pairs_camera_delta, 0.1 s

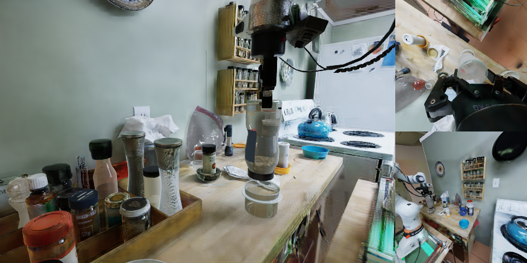R 161 -60 483, 1 98 19, -23 18 -96, 82. Camera 301, 0 -98 -19

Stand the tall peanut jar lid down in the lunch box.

position x=+4 y=+10 z=-9 rotation rx=-0.2 ry=+0.2 rz=+0.5 grip=-40
